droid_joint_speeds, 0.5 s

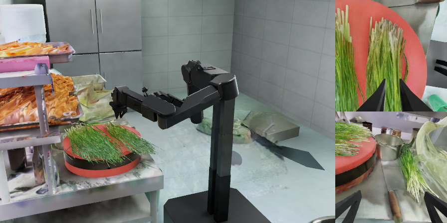R joints 13 17 -13 -133 -13 0 49, 465 -301 183, 95 -6 -30, -2 -99 15, 99. L joints 74 -8 -64 66 73 -28 -86, 633 -60 222, 6 -33 -94, -99 -16 0, 21. Torso joints 60. Base. Camera 1020 1719 909, -34 -88 -34, -93 36 0

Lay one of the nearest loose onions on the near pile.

[0.00, 0.00, 0.00, 0.00, 0.00, 0.00, 0.00, 0.01, 0.00, 0.00, 0.00, 0.00, 0.00, 0.00, 0.00, 0.79, 0.000, 0.051, -0.009, 0.000]
